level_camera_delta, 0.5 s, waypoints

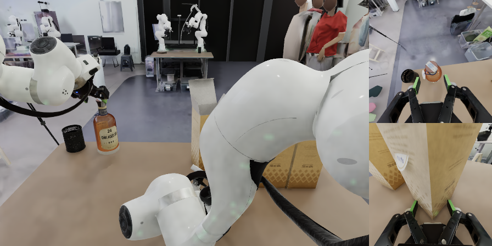R 109 551 569, 69 41 60, 66 0 -75, 81. L -348 326 879, 5 71 71, 100 0 -6, 66. Camera 580, 0 43 90, 100 0 0

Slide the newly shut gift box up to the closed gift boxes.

R588501497499497501500 L500500500500500500501
